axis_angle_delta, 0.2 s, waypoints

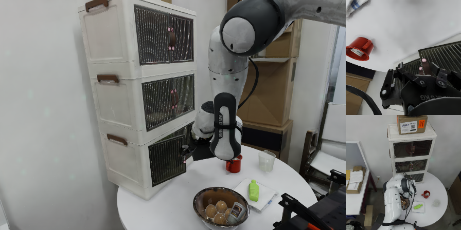R 687 52 137, 52 -10 -85, 20 98 1, 87. Camera -7 484 591, 86 -42 -28, -46 -89 -6

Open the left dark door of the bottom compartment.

position: -3.7 -0.3 0.4; rotation: 0.03 0.31 -0.95 4.8; gripper: 8.7
